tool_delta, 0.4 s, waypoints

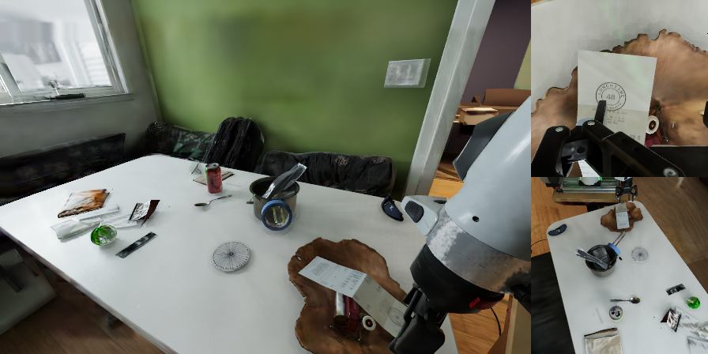R 206 356 198, -12 99 11, -67 0 -75, 88. Camera 447, -1 43 91, 100 2 0

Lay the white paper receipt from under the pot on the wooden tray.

R496495442500498500500
